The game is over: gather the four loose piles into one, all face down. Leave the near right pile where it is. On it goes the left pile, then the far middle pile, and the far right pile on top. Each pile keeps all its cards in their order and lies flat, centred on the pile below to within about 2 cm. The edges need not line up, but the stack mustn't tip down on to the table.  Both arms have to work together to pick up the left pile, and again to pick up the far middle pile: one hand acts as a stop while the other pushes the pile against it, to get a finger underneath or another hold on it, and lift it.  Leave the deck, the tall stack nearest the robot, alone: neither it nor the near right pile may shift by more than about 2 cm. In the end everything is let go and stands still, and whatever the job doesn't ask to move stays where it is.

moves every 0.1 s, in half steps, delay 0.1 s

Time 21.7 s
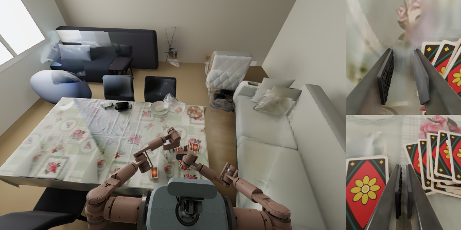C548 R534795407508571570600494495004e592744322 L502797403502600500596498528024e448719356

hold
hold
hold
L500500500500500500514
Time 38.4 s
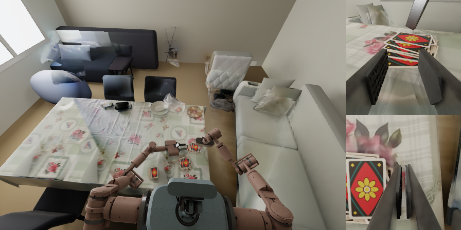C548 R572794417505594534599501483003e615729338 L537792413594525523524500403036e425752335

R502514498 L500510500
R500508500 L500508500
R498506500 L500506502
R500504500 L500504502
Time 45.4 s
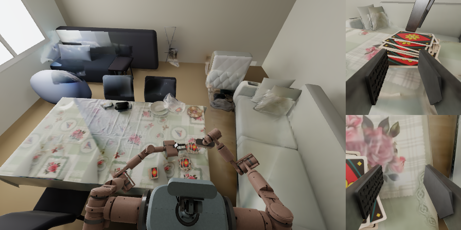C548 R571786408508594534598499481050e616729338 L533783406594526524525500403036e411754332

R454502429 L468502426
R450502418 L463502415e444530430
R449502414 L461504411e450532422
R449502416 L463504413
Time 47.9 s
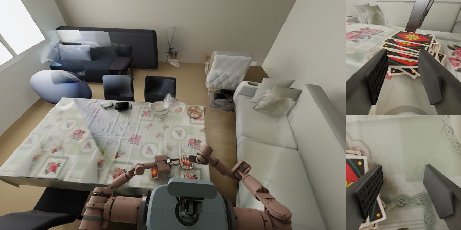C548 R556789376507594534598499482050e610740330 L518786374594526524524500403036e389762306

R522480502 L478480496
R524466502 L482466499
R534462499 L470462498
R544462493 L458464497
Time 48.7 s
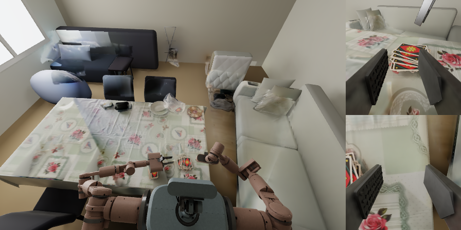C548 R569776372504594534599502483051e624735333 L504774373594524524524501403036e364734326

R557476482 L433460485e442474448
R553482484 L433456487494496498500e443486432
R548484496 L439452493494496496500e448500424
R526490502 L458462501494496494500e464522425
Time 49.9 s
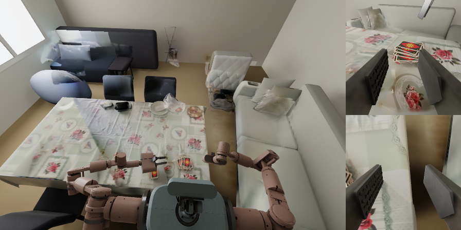C548 R579772369505594534599501483051e642715339 L492769370594526523524499403036e355720326

Le497568432
Le497568432
Le497568432
Le497568432
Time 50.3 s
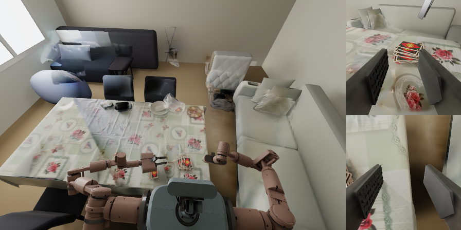C548 R579772369505594534599501483051e642715339 L492768370594526523524499403036e355720326

Le497568432
Le497568432
Le497568432
Le497568432
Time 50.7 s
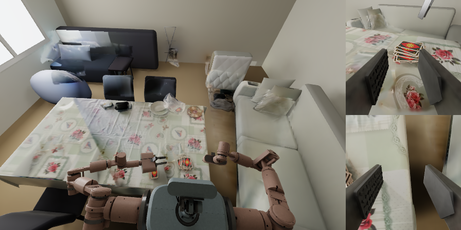C548 R579772369505594534599501483051e642715339 L492768370594526523524499403036e355720326

Le497568432
Le497568432
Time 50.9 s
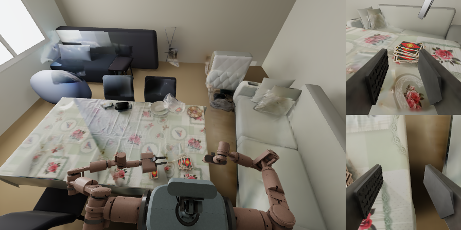C548 R579772369505594534599501483051e642715339 L492768370594526523524499403036e355720326

done
